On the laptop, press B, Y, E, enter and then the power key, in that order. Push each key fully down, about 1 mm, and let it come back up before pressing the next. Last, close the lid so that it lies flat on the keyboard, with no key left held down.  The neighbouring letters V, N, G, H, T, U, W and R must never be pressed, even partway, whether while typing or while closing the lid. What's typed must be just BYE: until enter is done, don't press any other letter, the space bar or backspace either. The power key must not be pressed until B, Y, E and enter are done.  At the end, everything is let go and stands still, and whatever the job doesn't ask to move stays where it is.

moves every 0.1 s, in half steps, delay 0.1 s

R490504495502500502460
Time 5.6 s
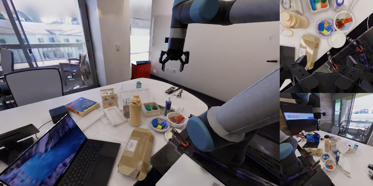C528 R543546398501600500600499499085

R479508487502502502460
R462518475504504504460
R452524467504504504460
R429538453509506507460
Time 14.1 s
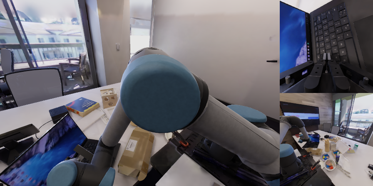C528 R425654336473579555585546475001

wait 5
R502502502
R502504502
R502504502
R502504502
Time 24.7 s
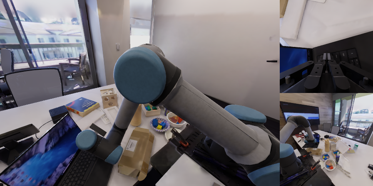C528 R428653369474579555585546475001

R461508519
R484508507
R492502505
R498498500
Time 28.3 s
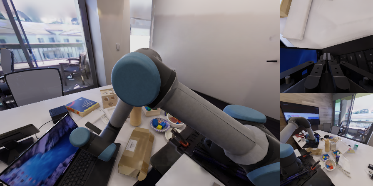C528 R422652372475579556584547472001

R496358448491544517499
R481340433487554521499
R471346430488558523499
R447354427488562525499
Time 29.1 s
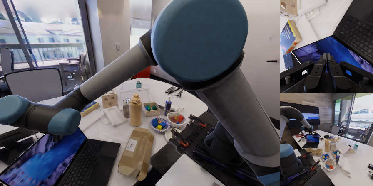C528 R408606350494584555533553422001

R355466460488560523499
R384496478489550519499
R417504486491542517499
R466506494495522510499
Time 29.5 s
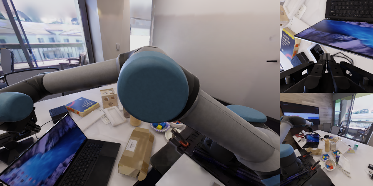C528 R385601344501587549496549413001

R484502497498508504499
hold
R498496500
hold
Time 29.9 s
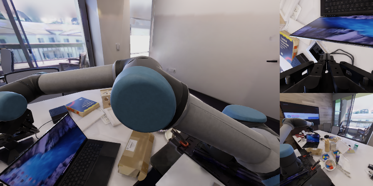C528 R382602343502588548489547413001

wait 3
R498508500
R498518500
R500538500
R504552500
R524544496
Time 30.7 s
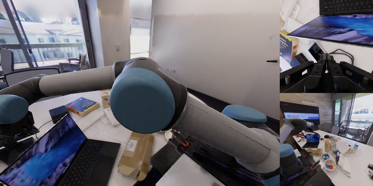C528 R381605343502588548489547413001

R544526495
R558500492
R558484492
R565476490
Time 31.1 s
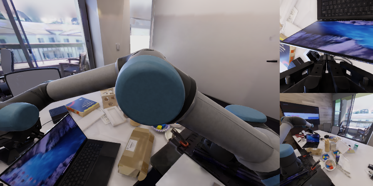C528 R389609342502588548489548413001

R575476487
R591480486
R601484483
R611496482
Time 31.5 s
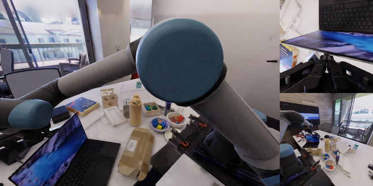C528 R403606341502588548489548413001

R615504482
R615520482498500502499
R613530482
R609546483
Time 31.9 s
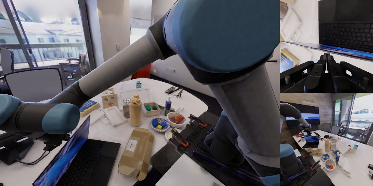C528 R423608338502588547489547413001

R605554485
R597566485
R589574486
R577586487
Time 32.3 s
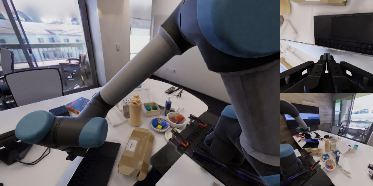C528 R442618335501588547489547412001

R569596487
R555604490
R545606491
R532596494
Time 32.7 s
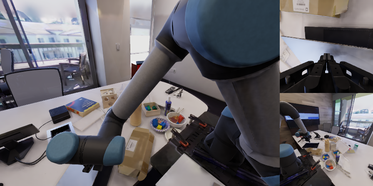C528 R453635334501588547488547412001

R524588494
R514570497
R508560497
R504540498
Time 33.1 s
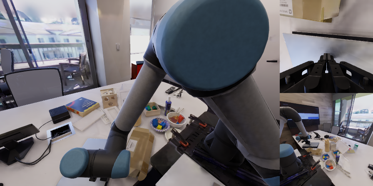C528 R456650333501588547488547412001

R502528498
R502514498
R502506498
hold
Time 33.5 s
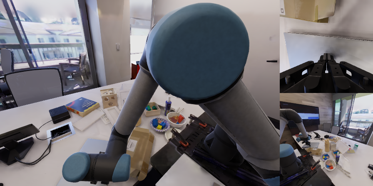C528 R457654333501588547489547412001

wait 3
R502502498
R502504500
R502504500
R500504500
hold
R502504500
R502504500
R502504500
hold
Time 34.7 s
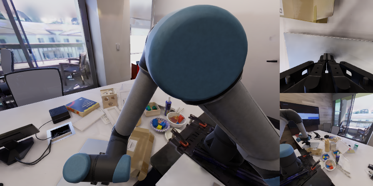C528 R457655333501588547489547412001

R500502500
hold
R500504500
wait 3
R500500500
hold
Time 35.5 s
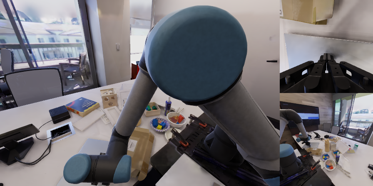C528 R457655333502588547489547412001

hold
R500488500
R500476500
R500446500
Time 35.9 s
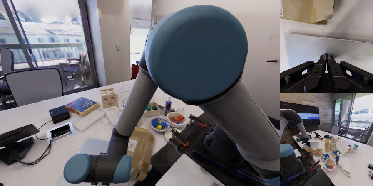C528 R457654333501588547489547412001

R500424500
R502400500
R502392500
R506396500500500500540
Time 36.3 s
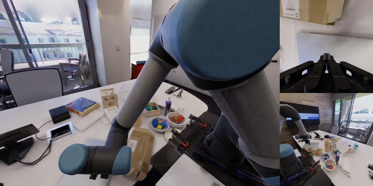C528 R458641333502588547489547412001

R506406500500500500540
R508432499500500500540
R506450498500500500540
R504476498500500500540
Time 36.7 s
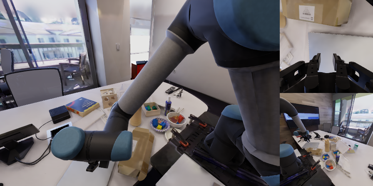C528 R459626333502588547489547412034

R502486500500500500540
R500496500500500502531
R500496500500500502518
R500496500500500502506
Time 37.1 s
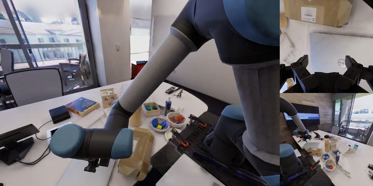C528 R459624333502588547489547412082

R500496502
R500496500
R498498500
hold
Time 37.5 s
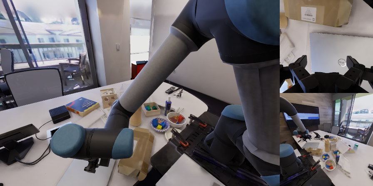C528 R459624333501588547489547412085

hold
hold
hold
hold
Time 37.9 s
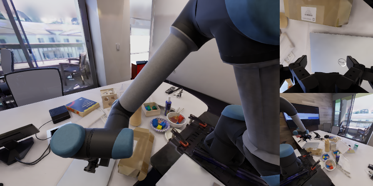C528 R459624333501588547489547412085

hold
hold
hold
hold
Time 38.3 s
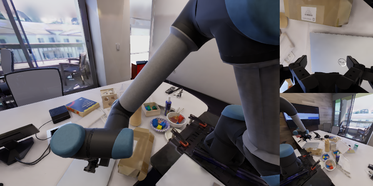C528 R459624333501588547489547412085

hold
hold
hold
hold
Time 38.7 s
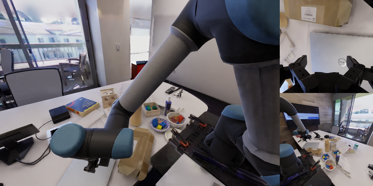C528 R459624333501588547489547412085

done
